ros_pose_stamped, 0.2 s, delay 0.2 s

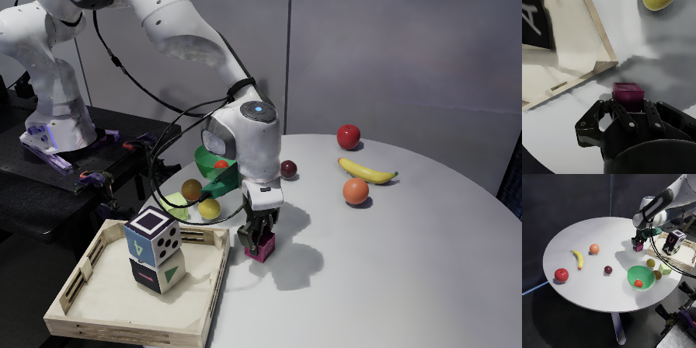R 670 -136 25, 0 0 -100, 18 98 0, 48. Camera 954 -795 721, -32 76 -57, 92 39 0
pose: {position: {x: 0.6705, y: -0.1362, z: 0.0251}, orientation: {x: 0.089, y: 0.996, z: -0.001, w: 0.000}}
gripper: {position: 0.0477}

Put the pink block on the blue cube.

pose: {position: {x: 0.6682, y: -0.1360, z: 0.0270}, orientation: {x: 0.085, y: 0.996, z: -0.001, w: 0.000}}
gripper: {position: 0.0075}
